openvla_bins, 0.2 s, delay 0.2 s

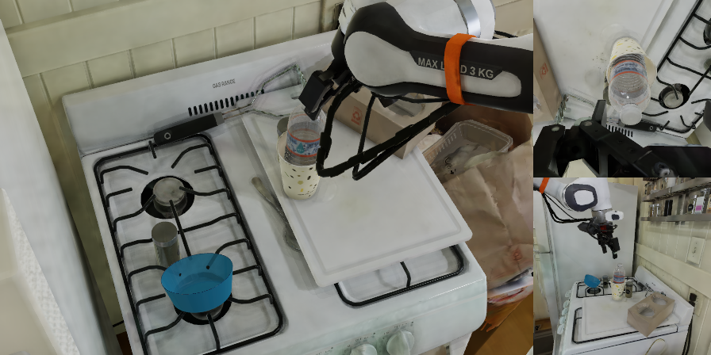R 97 -113 1087, -21 49 84, -73 50 -47, 87. Camera 1116, 0 -62 -79

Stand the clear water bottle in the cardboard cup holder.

125 125 131 131 126 127 255
